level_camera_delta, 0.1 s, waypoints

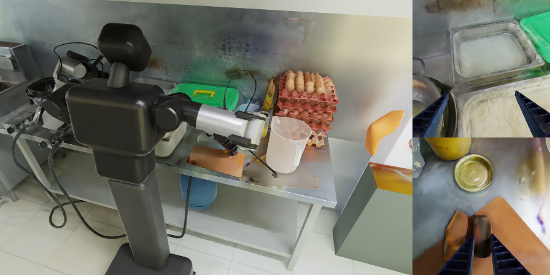R 139 863 996, 39 87 31, 62 0 -79, 25. L -524 610 1330, 40 54 74, 87 3 -49, 103. Camera 886, 0 61 79, 100 0 0

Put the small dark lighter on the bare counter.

R500478500500500500487
